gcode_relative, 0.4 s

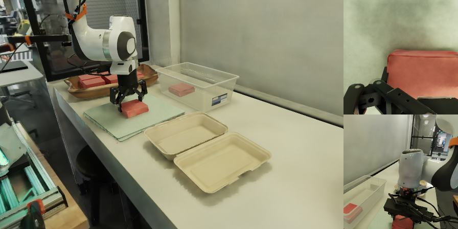R 452 68 18, 0 6 -100, 100 -6 0, 88. Camera 25 -689 409, 58 68 -45, 75 -66 -5

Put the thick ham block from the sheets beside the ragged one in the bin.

G91 G1 X0.1 Y-0.2 Z-0.1 A0.2 B-0.1 C0.3 S88.4
